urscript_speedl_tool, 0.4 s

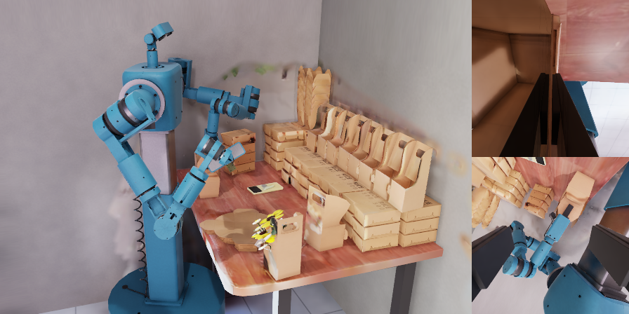R -40 594 1620, -2 35 94, -86 47 -20, 72. L -123 734 1894, -12 99 10, 20 12 -97, 2. Camera 896, 0 34 94, 100 0 0

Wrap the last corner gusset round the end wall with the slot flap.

speedl(in_tool([0.000, 0.000, 0.000, 0.00, 0.00, 0.00]), a=5) # right
rq_move(0) # right
speedl(in_tool([0.004, 0.004, 0.026, 0.00, 0.00, 0.00]), a=5) # left
rq_move(255) # left
